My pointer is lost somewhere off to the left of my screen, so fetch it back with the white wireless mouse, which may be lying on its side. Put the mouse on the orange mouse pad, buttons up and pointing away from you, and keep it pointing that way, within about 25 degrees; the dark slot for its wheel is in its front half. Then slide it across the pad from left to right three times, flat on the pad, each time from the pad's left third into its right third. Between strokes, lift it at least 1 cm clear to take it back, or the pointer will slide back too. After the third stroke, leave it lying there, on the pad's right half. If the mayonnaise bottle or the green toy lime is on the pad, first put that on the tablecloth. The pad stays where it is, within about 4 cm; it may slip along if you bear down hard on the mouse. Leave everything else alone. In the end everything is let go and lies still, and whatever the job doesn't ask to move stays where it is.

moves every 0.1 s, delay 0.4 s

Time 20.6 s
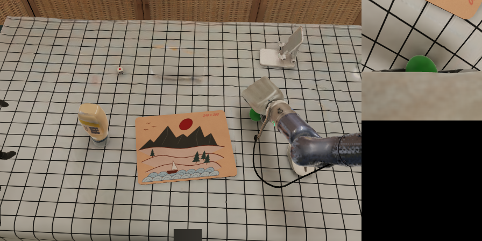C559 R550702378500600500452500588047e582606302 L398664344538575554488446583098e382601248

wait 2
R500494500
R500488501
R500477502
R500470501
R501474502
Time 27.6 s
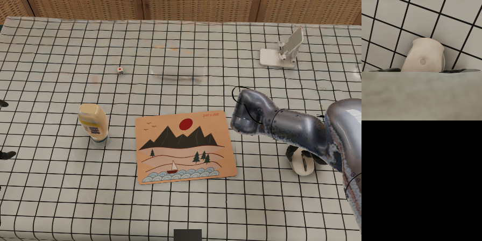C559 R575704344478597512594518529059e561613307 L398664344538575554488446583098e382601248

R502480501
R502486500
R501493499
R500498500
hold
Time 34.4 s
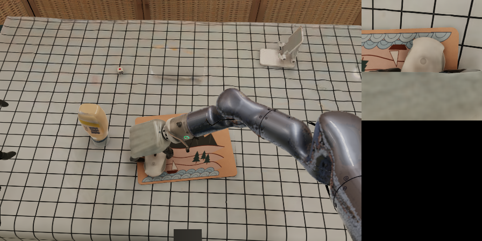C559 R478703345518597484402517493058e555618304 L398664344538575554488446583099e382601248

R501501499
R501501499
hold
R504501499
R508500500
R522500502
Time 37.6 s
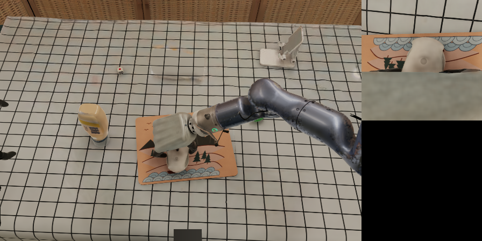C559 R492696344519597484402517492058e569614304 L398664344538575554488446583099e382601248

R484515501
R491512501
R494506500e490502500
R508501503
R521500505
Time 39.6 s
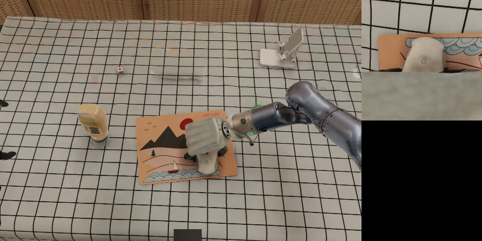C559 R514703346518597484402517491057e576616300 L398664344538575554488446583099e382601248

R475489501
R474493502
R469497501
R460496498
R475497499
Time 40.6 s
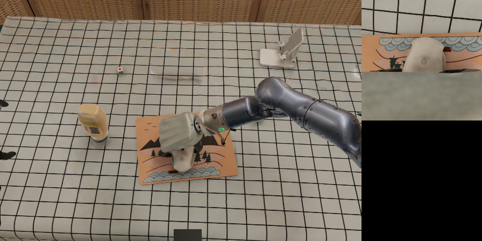C559 R496696345519597484402518492057e571612304 L398664344538575554488446583099e382601248

R473512501
R477513498
R489512499
R501507503
R504502502
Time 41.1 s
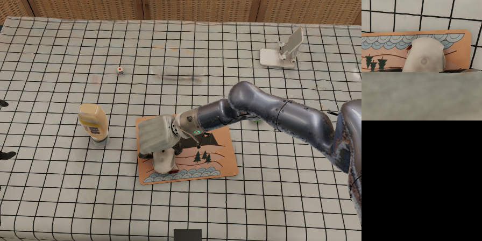C559 R484698345519597484402518492057e563613306 L398664344538575554488446583099e382601248

R519500504
R533500506
R530500507
R529500507
R534500507e519495499
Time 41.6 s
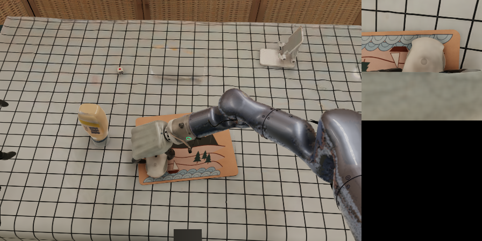C559 R480703343518597484402517491057e557617304 L398664344538575554488446583099e382601248

R532500508e517494499
R532500507
R536500507
R533500508500501499504
R533500508
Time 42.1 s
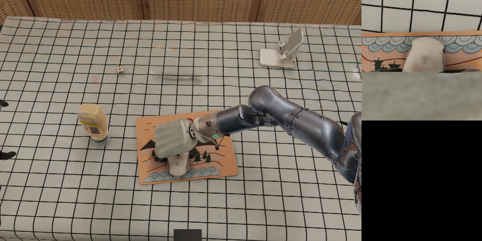C559 R495703345518597484402516491057e567617303 L398664344538575554488446583099e382601248

R536500508
R527500507
R515499506
R509499505
R507499505501501500533
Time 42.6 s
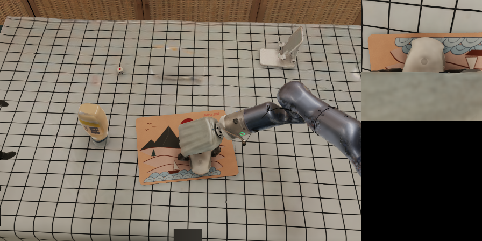C559 R510703346518597484402516490057e573616301 L398664344538575554488446583099e382601248

R504499505501501500533
R502499504501501500517
R500498503501501500506
R500497503
R500498504
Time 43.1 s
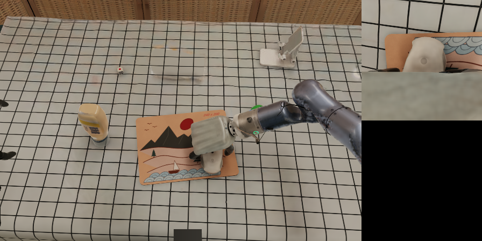C559 R517703346518597483402517491071e576615300 L398664344538575554488446583099e382601248

R500499503
R499490501
R499481501
R502469502
R503461502
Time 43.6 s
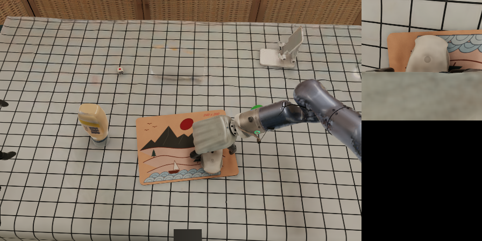C559 R517703347519597484402518492079e577614300 L398664344538575554488446583099e382601248

R503466503
R503475502
R501488500
R501497501
hold
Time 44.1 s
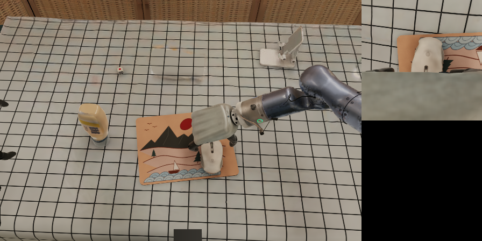C559 R516690347518597483402517492079e583607301 L398664344538575554488446583099e382601248

hold
hold
hold
hold
hold
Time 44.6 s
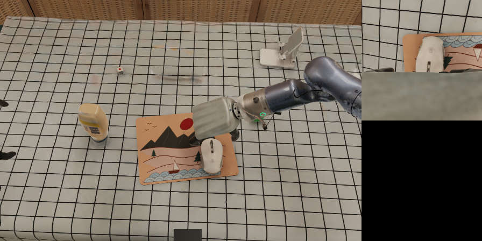C559 R517685347518597484402517492079e586603301 L398664344538575554488446583099e382601248

hold
hold
hold
hold
hold
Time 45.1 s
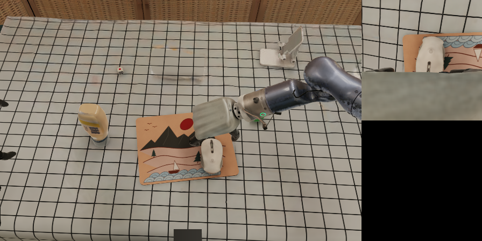C559 R517685347518597484402517492079e586603301 L398664344538575554488446583099e382601248

hold
hold
hold
hold
hold
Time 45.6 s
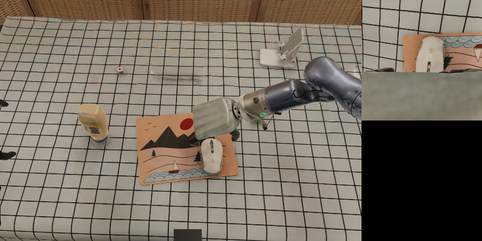C559 R517685347518597484402517492079e586603301 L398664344538575554488446583099e382601248

done
